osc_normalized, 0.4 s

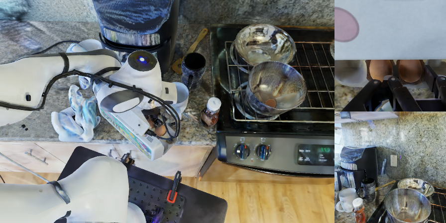R 352 39 16, -1 -1 -100, 41 91 -1, 42. Camera 32 -130 798, 43 14 -89, 32 -95 0

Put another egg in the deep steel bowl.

[0.004, 0.001, 0.000, 0.000, 0.000, 0.000, 0.04]
